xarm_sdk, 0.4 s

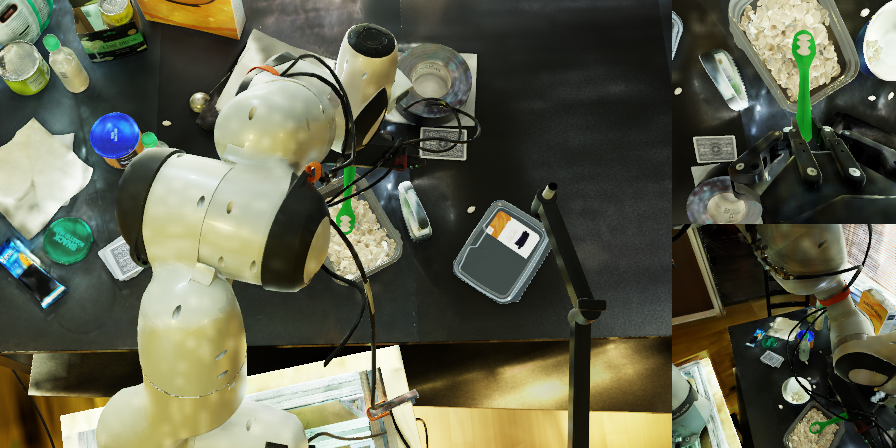R 438 -290 102, -12 9 -99, 28 96 5, 23. Camera -74 -152 1450, 29 -6 -96, -22 -98 0
arm.set_servo_cartesian([438.2, -289.6, 102.0, 176.9, -8.0, 164.2])
arm.set_gripper_position(219)

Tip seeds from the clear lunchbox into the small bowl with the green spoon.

arm.set_servo_cartesian([443.3, -287.7, 123.3, 178.1, -16.5, 157.2])
arm.set_gripper_position(0)
